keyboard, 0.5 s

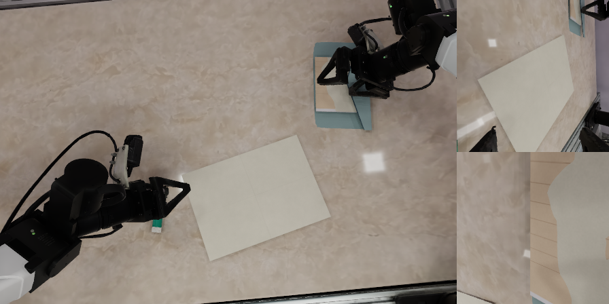R 216 698 322, -58 82 0, 82 58 -1, 94. L -114 655 95, 73 60 32, 65 -76 -5, 69. Camera 752, -2 97 25, 100 2 0

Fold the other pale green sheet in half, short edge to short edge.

R> a34 f9 s45 i1 q7 l11 L> d5 f13 w9 k4 e8 j1 x29
